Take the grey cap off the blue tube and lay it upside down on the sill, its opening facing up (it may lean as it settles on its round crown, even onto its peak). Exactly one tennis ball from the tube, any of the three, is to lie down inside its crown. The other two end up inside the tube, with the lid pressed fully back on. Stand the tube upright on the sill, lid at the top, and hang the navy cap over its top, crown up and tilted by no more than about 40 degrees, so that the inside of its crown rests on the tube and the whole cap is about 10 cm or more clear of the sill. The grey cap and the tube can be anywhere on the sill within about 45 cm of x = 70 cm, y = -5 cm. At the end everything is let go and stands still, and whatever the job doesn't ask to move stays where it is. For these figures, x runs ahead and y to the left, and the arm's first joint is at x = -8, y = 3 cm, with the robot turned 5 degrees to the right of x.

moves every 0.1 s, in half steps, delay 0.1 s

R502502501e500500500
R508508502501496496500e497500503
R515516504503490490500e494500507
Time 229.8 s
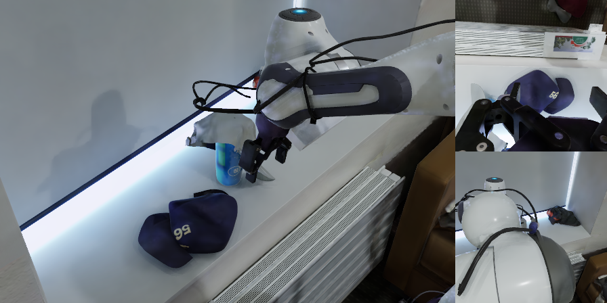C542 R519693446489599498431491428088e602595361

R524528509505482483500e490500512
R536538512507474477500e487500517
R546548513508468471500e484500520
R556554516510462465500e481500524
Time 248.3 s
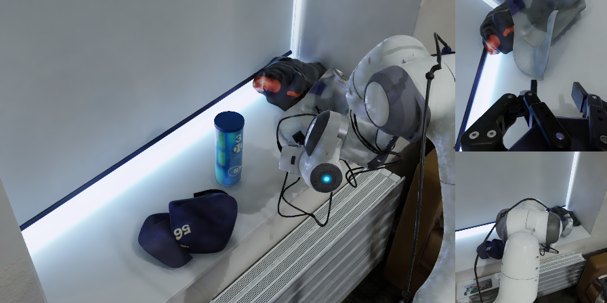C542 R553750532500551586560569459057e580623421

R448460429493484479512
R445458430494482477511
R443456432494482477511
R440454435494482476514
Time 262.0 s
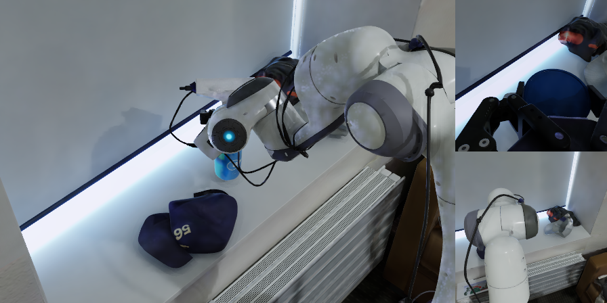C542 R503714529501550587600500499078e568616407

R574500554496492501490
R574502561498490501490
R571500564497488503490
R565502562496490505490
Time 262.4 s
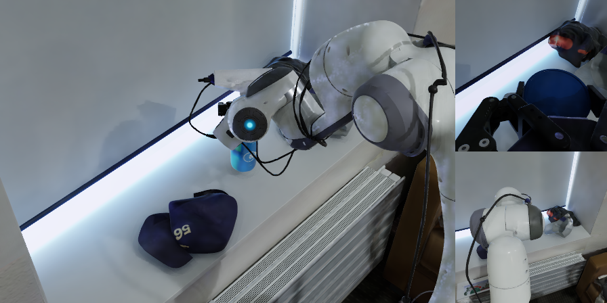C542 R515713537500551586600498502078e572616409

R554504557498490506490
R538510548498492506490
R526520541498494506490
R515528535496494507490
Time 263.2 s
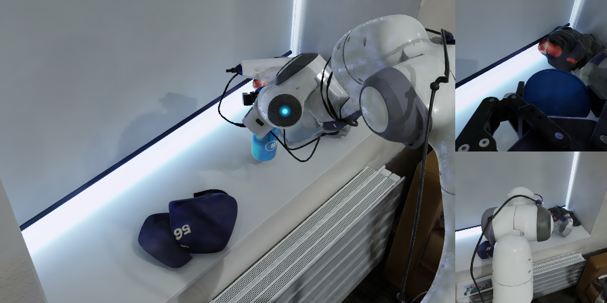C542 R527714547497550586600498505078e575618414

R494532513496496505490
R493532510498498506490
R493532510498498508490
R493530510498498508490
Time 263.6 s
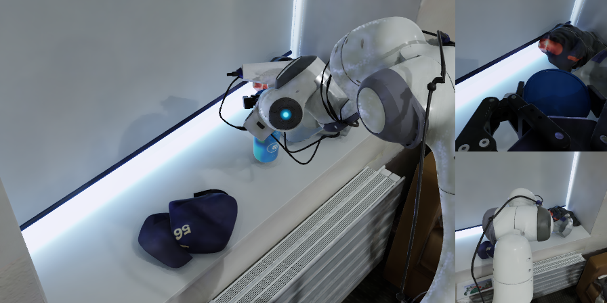C542 R527717547496551586600498506078e575619415

R493526510498498506490
R493520510498498506490
R493516510498498506490
R493514510498498506490
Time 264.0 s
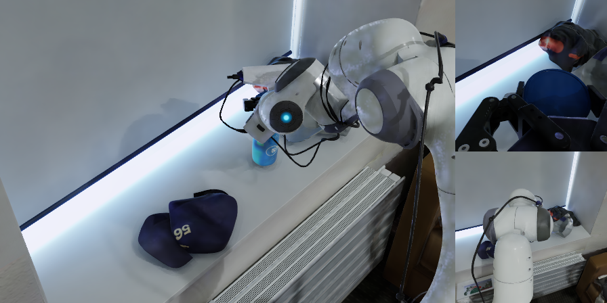C542 R527719547496551586600498506078e575620416

R493514510498498506490
R495514509498498506490
R495514509
R496512505
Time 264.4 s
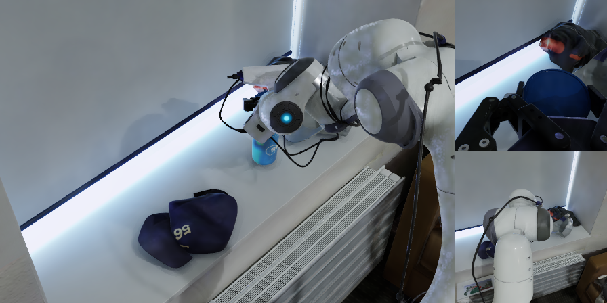C542 R526720548495551586600499506078e575621417

R497506503
hold
hold
hold
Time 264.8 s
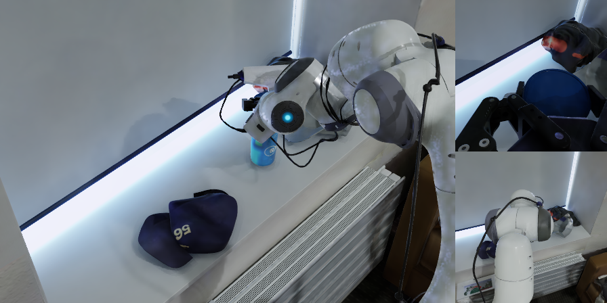C542 R526720548494551586600501507078e575622418

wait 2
R502504499500500492490
R502508499501500482490
R502506499502500470490
R504502499503502459490
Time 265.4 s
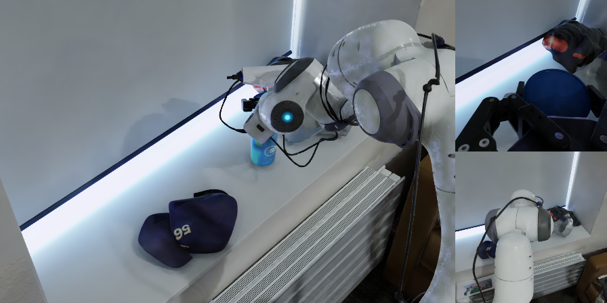C542 R525720548494551586600497508078e574622418

R507498498503504453490
R512498495504504451490
R514498494501504461490
R517502490499504475490
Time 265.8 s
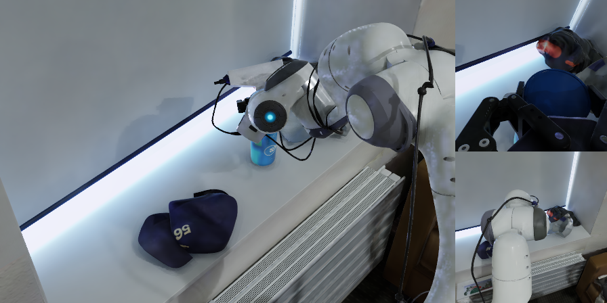C542 R523718549503549587597478508078e571622416

R522490490499504483490
R526476491498506487490
R524466482497506503490
R521456471496506520490
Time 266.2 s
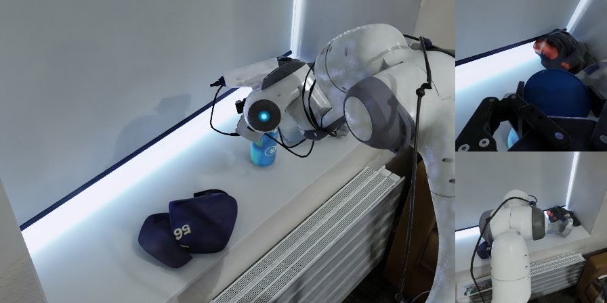C542 R524716550505549587597475508078e571621415

R522468438496504528490
R529482415494504529490
R531494407495504524490
R528502408495504517490
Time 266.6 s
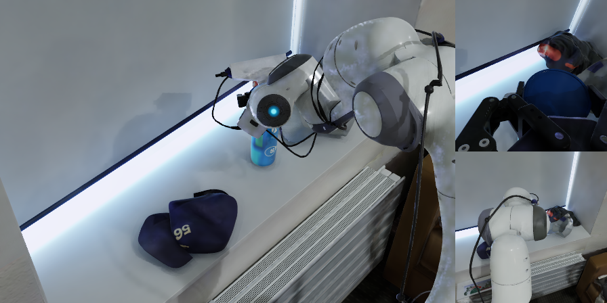C542 R524713544498550587599489508078e573617412

R524502415496504513490
R520502423497504512490
R517500432497502510490
R519498441498502506490
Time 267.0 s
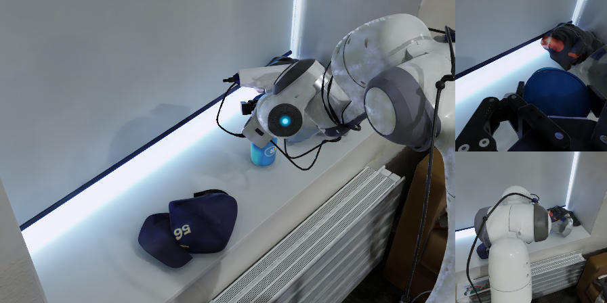C542 R525714536495551586600496508078e576613408

R519498449499504504490
R519498455499504504490
R518496457
R518496459501504504490
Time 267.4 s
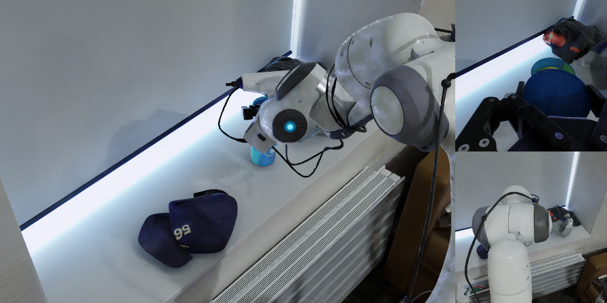C542 R525714532493552585600499508078e577611406

R517494461
R518494468
R518492474
R516492480
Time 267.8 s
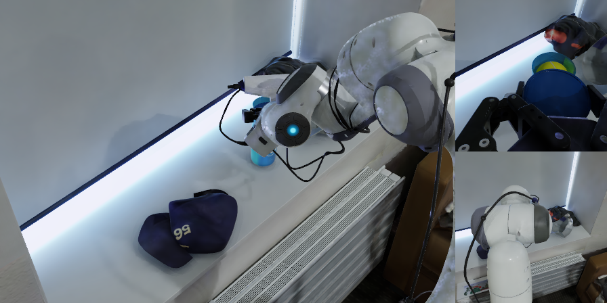C542 R525715529492552585600501508078e577610404

R516492482
R515492484
R513492485
R510494488
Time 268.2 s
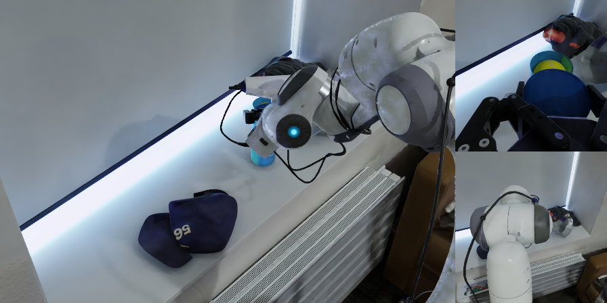C542 R527714528494552585600501507078e578609403

R506496493
hold
hold
R497502503
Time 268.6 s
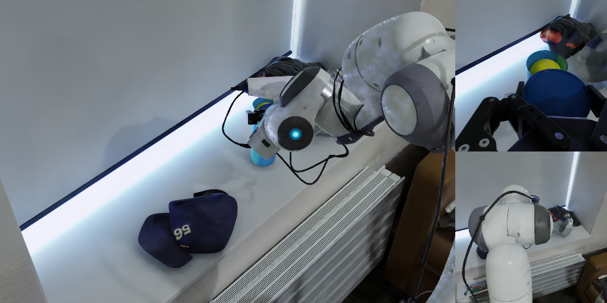C542 R528713526494551586600500506078e579608402

R497502503
R497502503
R499502504
R499502504
R499502504
R499502504
R499502504
R499502504
R499502504
R499502504
R499502504
R497502503
R497502503
R497504503
R499504502
R499504502
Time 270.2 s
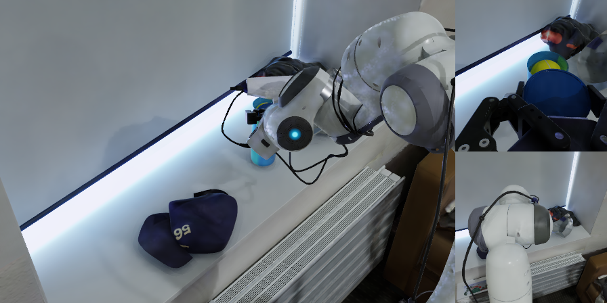C542 R527713527494551586600500506078e579608402

hold
hold
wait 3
R501520475499504504490
R502540455498508506490
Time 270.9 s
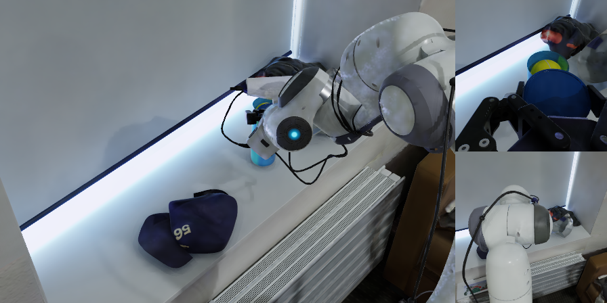C542 R527714527494551586600501506078e578609402

R504542451499508504490
R505558452501508502490
R506568456501508502490
R505574460501508502490
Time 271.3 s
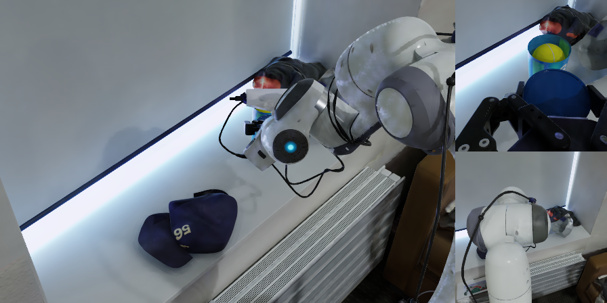C542 R527722521497552585600504501078e576610403

R503584468
R501588475
R499586481
R497590489504496499490
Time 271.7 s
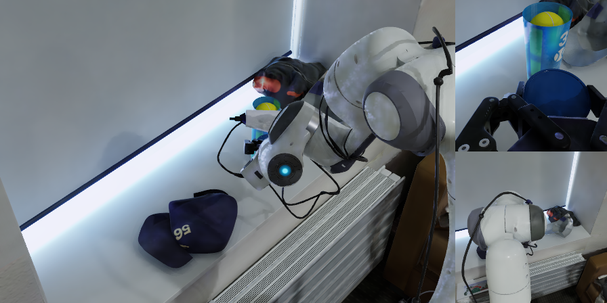C542 R528735517499553585600505498078e572613406

R493590494505492497490
R491586502505490497490
R487588509505490497490
R484586512503488497490
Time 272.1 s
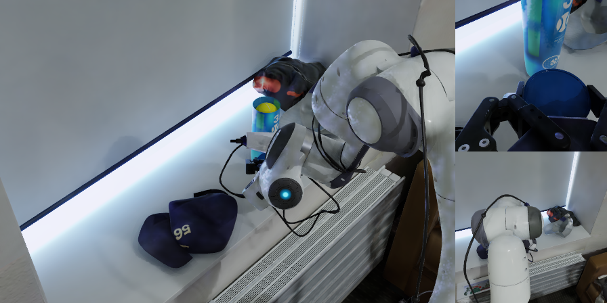C542 R529749516499553585600503500078e568620412

R484580514503488497490
R484572512502490499490
R487560511502490499490
R487548509502492501490
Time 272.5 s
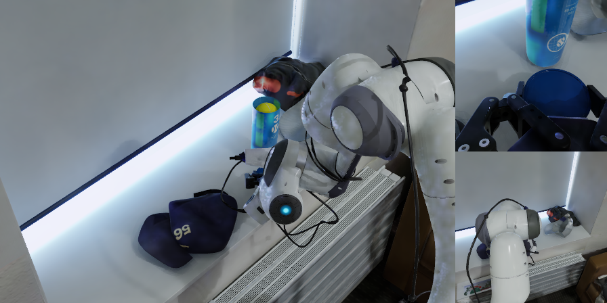C542 R528761517497553585600500503078e565627417

R488534507504492501490
R488526505504494501490
R489520503504494501490
R491518504
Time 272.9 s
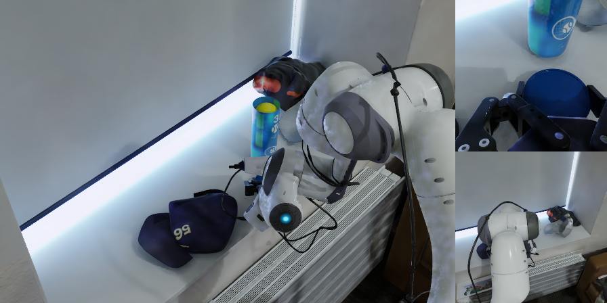C542 R528766517496552585600499505078e563631420

R491518504
R491518502
R491516502
R491512502
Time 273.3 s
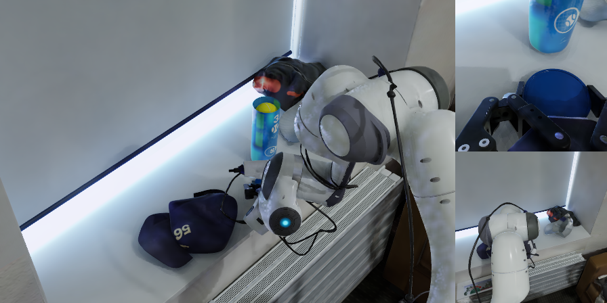C542 R528769518496552585600499505078e562633421

R491506502
R492504500499496502514
R492504498499496502511
R492504498499496502511
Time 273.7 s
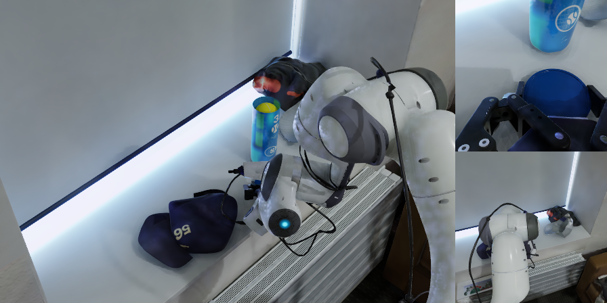C542 R527769518496551586600499505083e562634421

R494504498499496502505
hold
hold
hold
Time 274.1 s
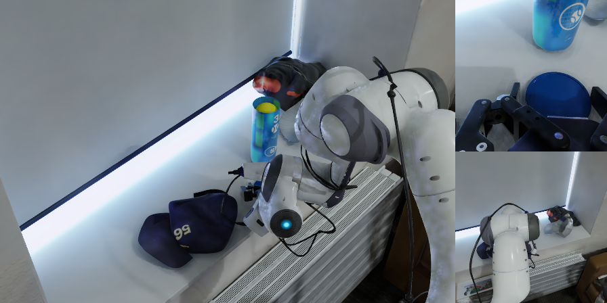C542 R527770518494552585600500507088e563634422

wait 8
R500476500
R500454500
R500438506509502505500
R503424511516506511500
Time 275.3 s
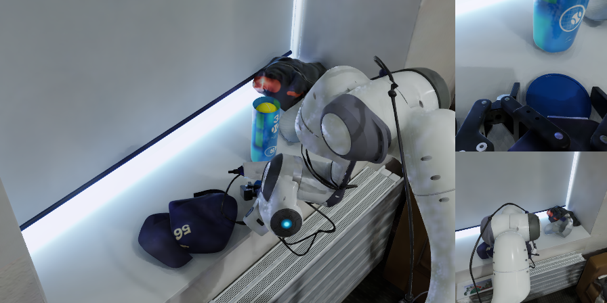C542 R526768519493551586600501507088e563633422

R506422524526506510500
R508428531533504507500
R508446529530500502500
R506464523521498498500
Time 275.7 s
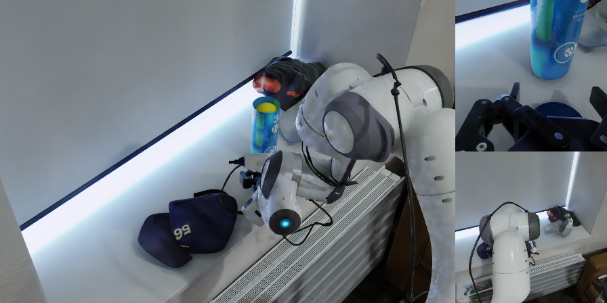C542 R526758525494537593600504505088e563632421

R506480516514498496500
R506488514511498497500
R506490516509498496500
R505492520510498495500
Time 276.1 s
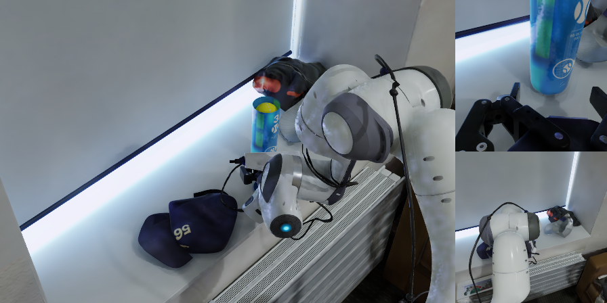C542 R526756527493531595600503506088e563633421

R502492521510498495500
R501494517507500496500
R501496513
R500496508
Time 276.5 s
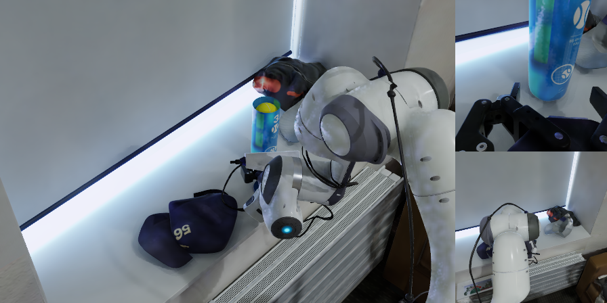C542 R527756529493528596600502507088e562634422

R502496507
R503496505
R503496505
R503496503
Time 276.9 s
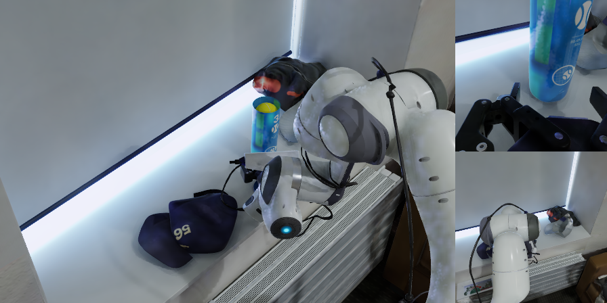C542 R527756530493527596600501507088e562634422

hold
hold
hold
hold
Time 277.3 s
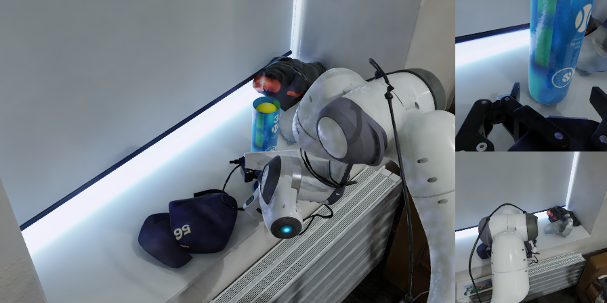C542 R527755530493527596600500507088e561634421

hold
R499500527
R496500549
R495502563
R497506553
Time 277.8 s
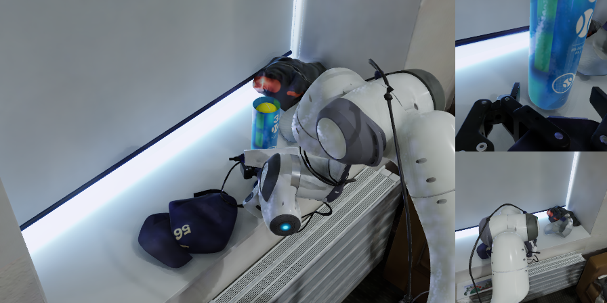C542 R526754535493525596600501507088e561636422

R499510548
R499512541
R497510539495498496500
R498510535495498496500
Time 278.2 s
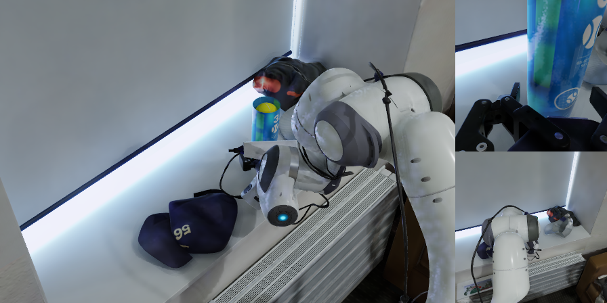C542 R526754541494525596600502506088e561638424

R499508531495498496500
R499508525497498495500e498516508
R500508523497498495500e496516507
R498508522497498495500
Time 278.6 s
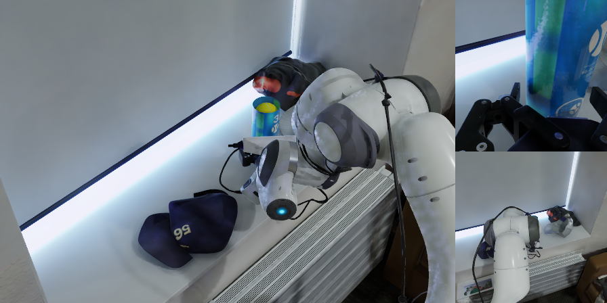C542 R526754545494526596600502506088e561641425

R496508522
R496508515
R497508510
R497508503
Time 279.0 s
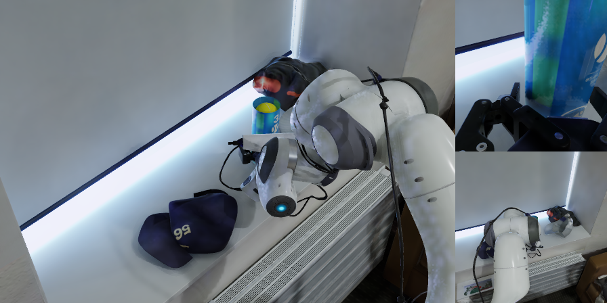C542 R526754547494525596600502506088e561642426

R499506502495498496500
R499504502
hold
hold
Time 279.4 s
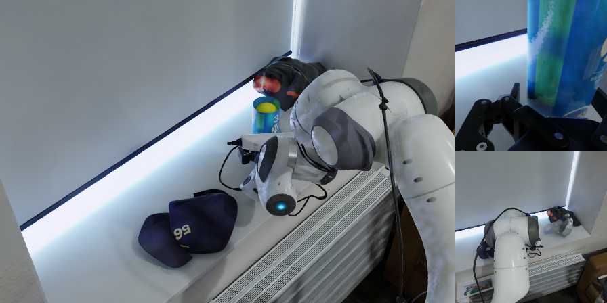C542 R525755547493527596600500507088e561642426

hold
R502500499500500500460
R502500499500500500460
R502500499500500500460
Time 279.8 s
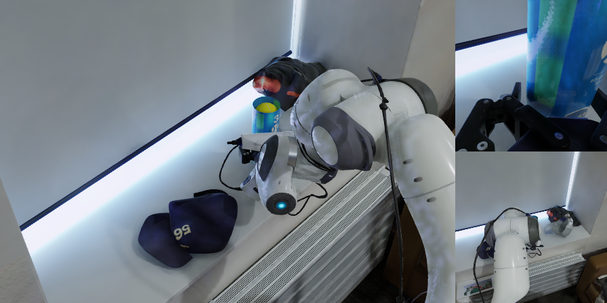C542 R525755547493528596600500507076e561642426

R501500498500500500460
R501500498500500500460
R501500498500500500460
hold
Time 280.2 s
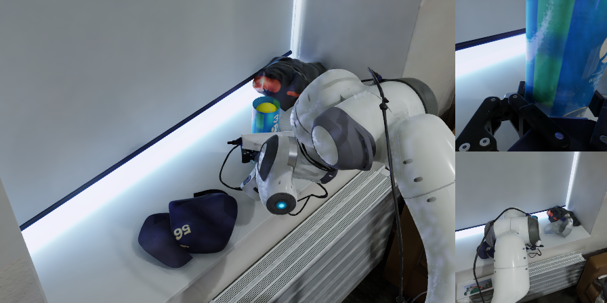C542 R525755547493528596600500507075e562642426

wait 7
R502476499
R504454499
R531432501491506493490
R558410502485512487490
R595390502478522483490
R618378501474530482490
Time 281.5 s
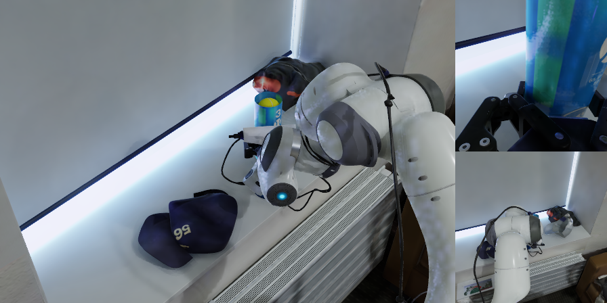C542 R531749549500534594600495502075e565637425

R620388497475532487490
R609404491477530491490
R596422490479528494490
R564448487487520496490
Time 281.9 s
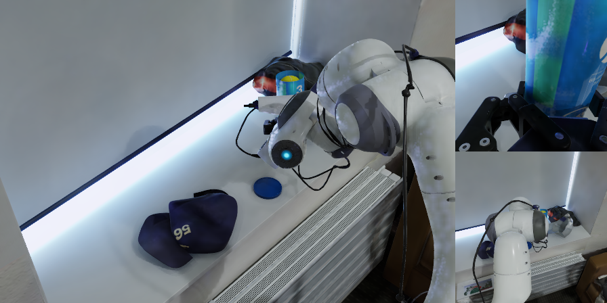C542 R548736550517545587598488487075e570628421

R563452489487522501490
R569452491488528505490
R573450494488530505490
R582446496487532511490
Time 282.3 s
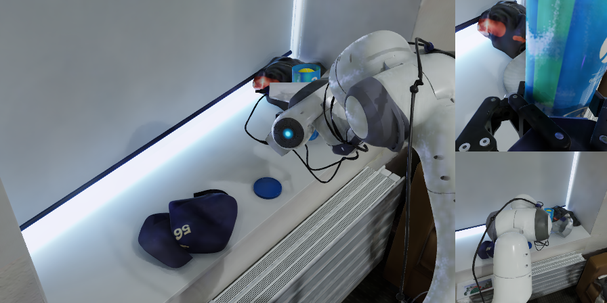C542 R558733550528552581596487475075e574624420

R590446497487536515490
R573454494490528514490
R573460494491530518490
R573468492489534524490
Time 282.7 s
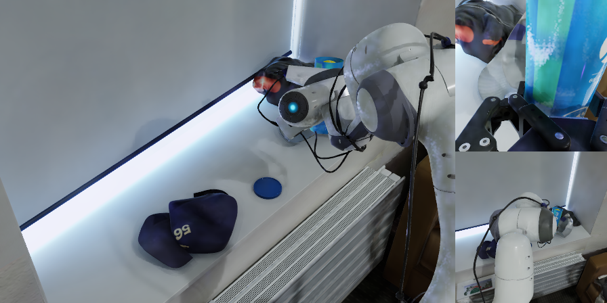C542 R570729551537559572591491461075e578622420

R575480492487536530490
R571486493489536532490
R549486495493526525490
R535496495493522525490
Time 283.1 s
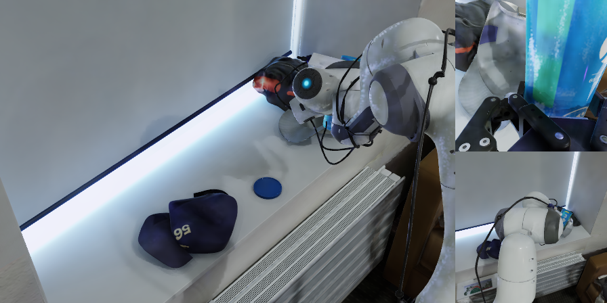C542 R582729551540569561583500445075e583621420

R520502495495520526490
R513506498495518524490
R511504499496514520490
R502506501498512516490
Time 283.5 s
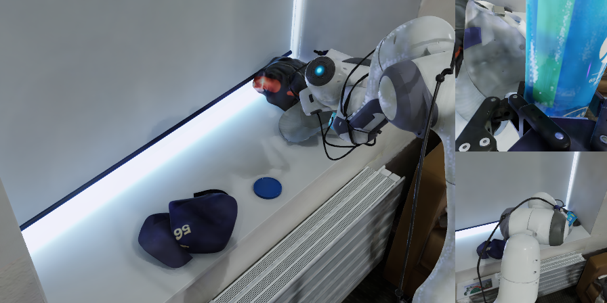C542 R586731550538575554577507437075e586621421

R494508500496512515490
R488510499496512515490
R487512501496512515490
R489512503498512514490
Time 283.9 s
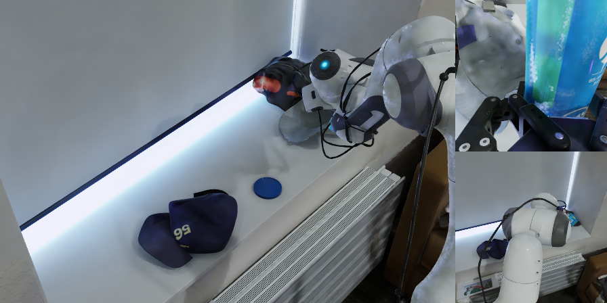C542 R585734549535579550573511433075e588621422

R492506506499508510490
R495502509500506506490
R497496512
R497494512
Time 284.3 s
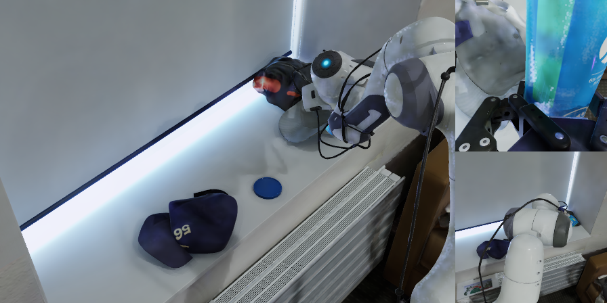C542 R584735548533581548571513430075e588621422

R497492512
R496492513
R497492512
R497496510
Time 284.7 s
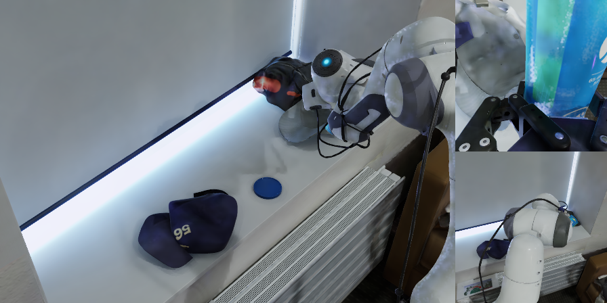C542 R584735549533581548570514430075e588622422

R498498506
hold
hold
hold
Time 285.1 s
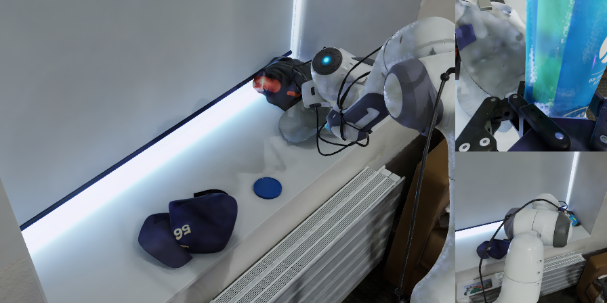C542 R584734549533581549570514430075e588622423

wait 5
R473498501499498504490
R442496500500496506490
R425494501500496508490
R409496507499494512490
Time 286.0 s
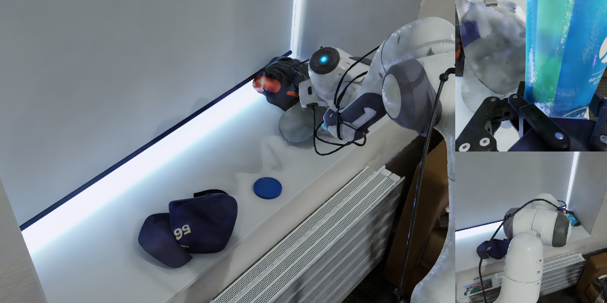C542 R578734550530582549571516431075e587622423

R405498512498494516490
R406502517497496518490
R433504516499498512490
R434508521498498516490
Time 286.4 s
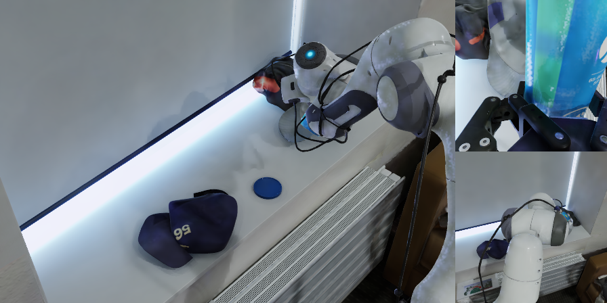C542 R563733551522584550571521433075e585624424

R429510523496498520490
R417510528495498524490
R435508525496498520490
R431512530495502524490
